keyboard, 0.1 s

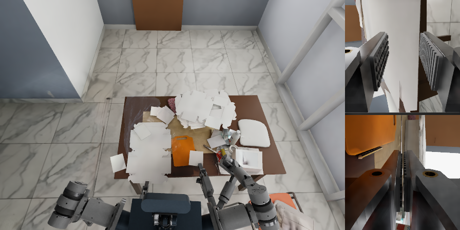R 217 1227 433, -17 23 96, -4 -97 22, 1. L -132 1284 320, 8 42 90, -4 91 -42, 29. Camera 1318, 2 83 56, 100 -3 0

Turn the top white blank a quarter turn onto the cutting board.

R> x1 L> d1 f4 s1 z3
